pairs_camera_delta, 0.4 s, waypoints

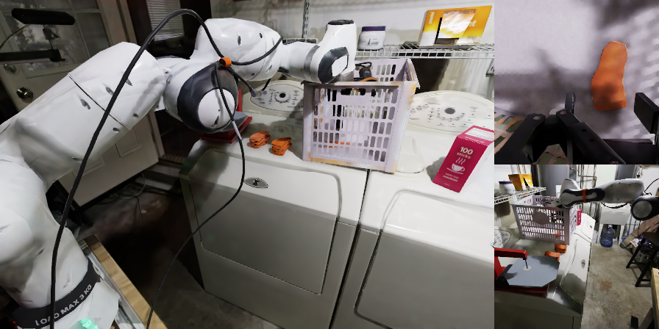R 326 -136 866, 23 70 68, -24 72 -65, 63. Camera 449, -4 -85 -52

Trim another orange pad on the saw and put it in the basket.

position x=-40 y=-144 z=-64 rotation rx=+7.1 ry=+12.2 rz=+5.0 grip=+1
